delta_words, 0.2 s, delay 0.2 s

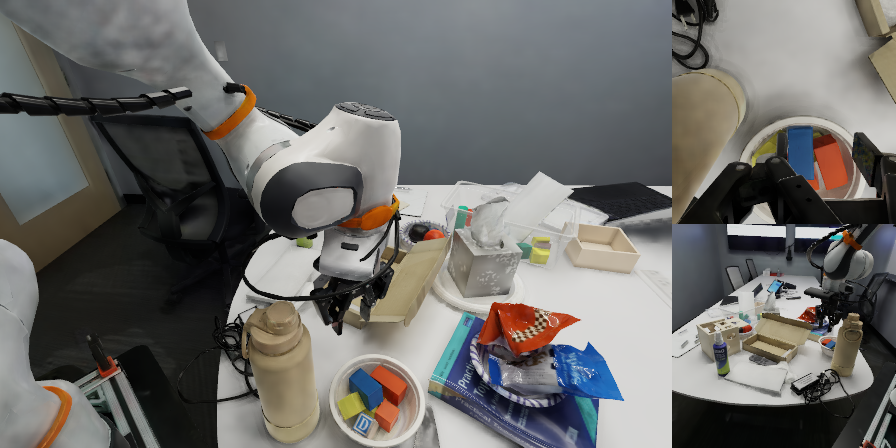R 12 429 380, -5 100 3, 85 2 53, 52. Camera 587, -2 53 85, 100 3 0

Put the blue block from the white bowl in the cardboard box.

R right 26 down 16 near 45 tipnear 1 ccw 1 tipleft 3 close 1
